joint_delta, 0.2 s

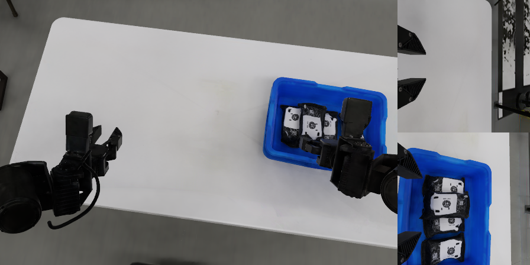R joints -83 -71 94 -120 -127 26 -56, 467 -261 201, 50 0 -87, 1 -100 1, 78. L joints -24 87 -50 -142 101 10 56, 411 268 209, 70 1 -71, 1 -100 0, 36. Camera 145 2 1110, 31 5 -95, 14 -99 0

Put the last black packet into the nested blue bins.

done
